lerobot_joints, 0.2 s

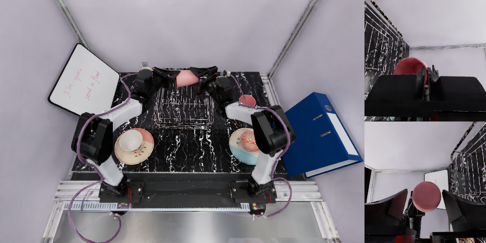R joints 23 109 64 44 -7 90, 489 -30 258, 86 51 1, 1 0 -100, 86. L joints -22 101 68 28 9 -83, 480 47 289, 85 -51 -7, 1 -13 99, 5. Camera -121 11 854, 51 1 -86, 0 -100 -1
{"right_j1.pos": 23.2, "right_j2.pos": 108.9, "right_j3.pos": 64.2, "right_j4.pos": 44.3, "right_j5.pos": -7.2, "right_j6.pos": 89.8, "right_grip.pos": 99, "left_j1.pos": -22.4, "left_j2.pos": 100.6, "left_j3.pos": 67.7, "left_j4.pos": 28.2, "left_j5.pos": 9.0, "left_j6.pos": -83.4, "left_grip.pos": 6}

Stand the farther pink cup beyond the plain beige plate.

{"right_j1.pos": 21.9, "right_j2.pos": 106.6, "right_j3.pos": 60.8, "right_j4.pos": 45.6, "right_j5.pos": -8.3, "right_j6.pos": 89.8, "right_grip.pos": 100, "left_j1.pos": -22.1, "left_j2.pos": 100.0, "left_j3.pos": 67.2, "left_j4.pos": 28.8, "left_j5.pos": 9.3, "left_j6.pos": -84.0, "left_grip.pos": 0}
